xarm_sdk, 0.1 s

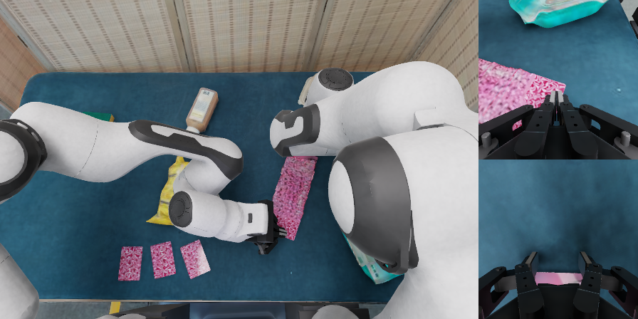R 509 -238 17, 0 0 -100, -37 -93 0, 51. L 251 -134 33, -5 -67 -74, -100 8 0, 1. Camera 126 -38 882, 37 0 -93, -4 -100 -2
right.set_servo_cartesian([508.7, -238.2, 17.4, 179.9, -0.2, -21.6])
right.set_gripper_position(512)
left.set_servo_cartesian([251.2, -134.0, 33.1, 179.6, -42.0, -94.2])
left.set_gripper_position(13)

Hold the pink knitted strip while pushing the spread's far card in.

right.set_servo_cartesian([508.9, -238.0, 13.5, 180.1, -0.1, -21.5])
right.set_gripper_position(510)
left.set_servo_cartesian([251.1, -129.1, 25.7, 179.6, -42.1, -94.2])
left.set_gripper_position(5)
